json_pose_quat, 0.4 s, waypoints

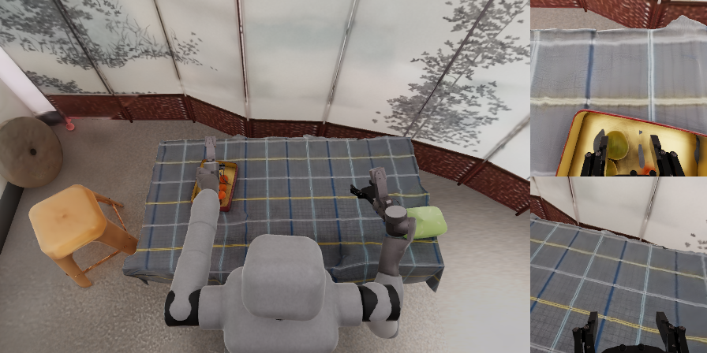R 471 -354 259, 80 17 -57, 23 -97 4, 70. L 693 259 58, 61 4 -79, 5 -100 -1, 49. Camera -103 32 1397, 48 -1 -88, -2 -100 -1
{"right": {"position": [0.471, -0.354, 0.259], "rotation": [0.035, -0.879, -0.114, -0.461], "gripper": 0.070}, "left": {"position": [0.693, 0.259, 0.058], "rotation": [0.012, -0.947, -0.023, -0.320], "gripper": 0.049}}

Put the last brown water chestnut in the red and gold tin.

{"left": {"position": [0.696, 0.258, 0.063], "rotation": [0.013, -0.947, -0.019, -0.321], "gripper": 0.050}}
